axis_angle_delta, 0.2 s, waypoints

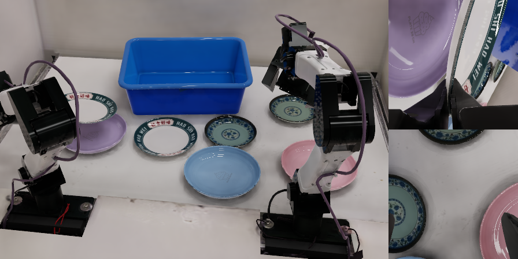R 320 -264 175, 73 -12 -68, -35 -91 -21, 94. L 229 330 105, 78 -23 -58, 52 -26 81, 4. Camera -804 -146 891, 79 10 -60, 12 -99 0

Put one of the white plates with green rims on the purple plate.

right position: 0.0 0.0 0.0
left position: -1.1 -1.2 -1.6; rotation: -0.72 0.66 -0.20 5.4; gripper: 0.0
